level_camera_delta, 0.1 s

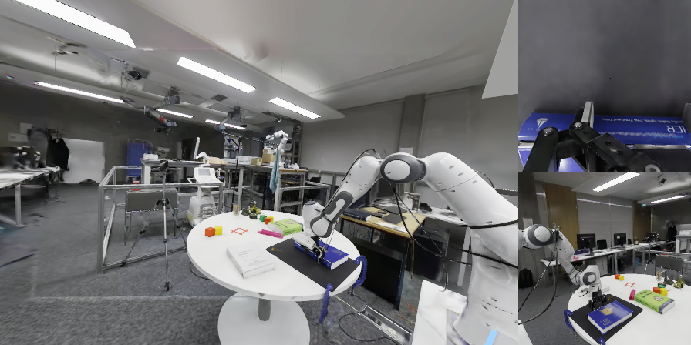R 352 539 930, 17 98 10, -58 2 81, 88. Camera 547, 1 7 100, 100 -8 0

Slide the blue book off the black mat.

R536501519500492503499
